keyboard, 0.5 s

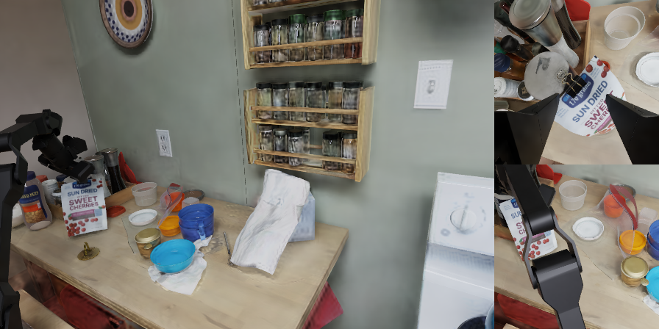R -581 344 940, 3 85 53, 88 23 -42, 59. Camera 517, -2 34 94, 100 7 0

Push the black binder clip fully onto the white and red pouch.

> a1 r24 s15
